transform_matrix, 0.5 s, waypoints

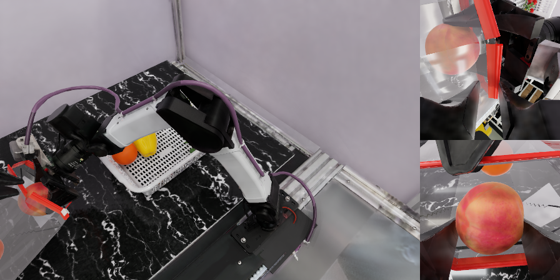R 365 102 122, -1 95 -31, 100 0 -3, 74. L 363 125 206, 5 -74 -67, 7 -67 74, 25. Camera -126 2 698, 48 -42 -77, -66 -75 0
right matrix: 0.028 1.000 -0.013 0.365 0.309 0.004 0.951 0.102 0.951 -0.031 -0.308 0.122; gripper: 0.074
left matrix: 0.996 0.065 0.053 0.363 0.083 -0.665 -0.742 0.125 -0.013 0.744 -0.668 0.206; gripper: 0.025

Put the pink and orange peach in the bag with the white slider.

right matrix: 0.010 1.000 -0.013 0.364 0.292 0.010 0.956 0.105 0.956 -0.013 -0.292 0.132; gripper: 0.053
left matrix: 0.996 0.066 0.053 0.363 0.084 -0.665 -0.742 0.125 -0.014 0.744 -0.668 0.206; gripper: 0.000
